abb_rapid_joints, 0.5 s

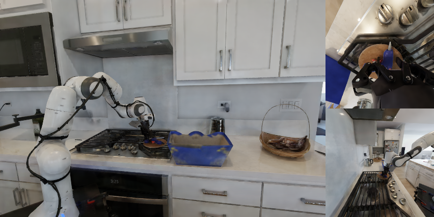R joints 11 16 13 -112 -13 136 28, 595 233 76, 15 -3 -99, -4 100 -4, 58. Camera 51 -812 519, 54 82 -17, 83 -55 -3
MoveAbsJ [10.5,16.4,13.0,-112.4,-13.4,135.7,28.3], vmax, fine, tool0;
g_MoveTo 58.0;

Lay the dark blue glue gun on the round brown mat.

MoveAbsJ [10.4,15.2,13.4,-112.3,-12.9,133.9,27.9], vmax, fine, tool0;
g_MoveTo 58.4;
